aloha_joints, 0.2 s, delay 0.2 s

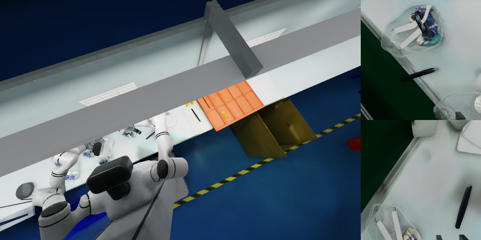R joints 73 104 -116 -79 -116 -105 303, 307 -54 138, -1 0 -100, -82 -57 1, 31. L joints -25 -90 106 112 140 83 -91, 393 202 125, 46 -15 -87, -61 66 -44, 27. Camera 49 -291 1020, 23 -10 -97, -39 -92 0
[-0.428, -1.571, 1.849, 1.947, 2.443, 1.441, -1.596, 0.42, 1.267, 1.807, -2.028, -1.381, -2.021, -1.828, 5.287, 0.48]

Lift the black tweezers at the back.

[-0.572, -1.577, 2.055, 1.810, 2.497, 1.283, -1.253, 0.42, 1.267, 1.807, -2.028, -1.381, -2.021, -1.828, 5.287, 0.49]
